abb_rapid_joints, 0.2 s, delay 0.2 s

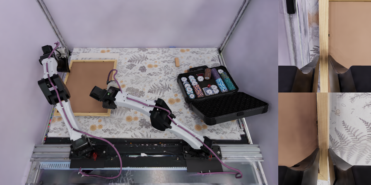R joints 66 151 144 -62 23 66, 266 207 48, 49 14 -86, -3 -98 -18, 17. L joints 26 146 131 -46 16 22, 537 529 42, 55 -5 -83, -2 -100 4, 15. Camera -176 8 954, 50 2 -86, 1 -100 -2
T_ROB_R: MoveAbsJ [65.7,150.7,143.8,-62.4,22.9,66.3], vmax, fine, tool0;
T_ROB_R: g_MoveTo 17.4;
T_ROB_L: MoveAbsJ [25.7,145.5,131.2,-46.3,16.3,22.0], vmax, fine, tool0;
T_ROB_L: g_MoveTo 15.5;

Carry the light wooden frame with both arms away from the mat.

T_ROB_R: MoveAbsJ [65.7,150.2,147.3,-63.3,22.9,66.3], vmax, fine, tool0;
T_ROB_R: g_MoveTo 0.0;
T_ROB_L: MoveAbsJ [26.1,143.5,133.2,-46.9,16.1,22.0], vmax, fine, tool0;
T_ROB_L: g_MoveTo 0.0;
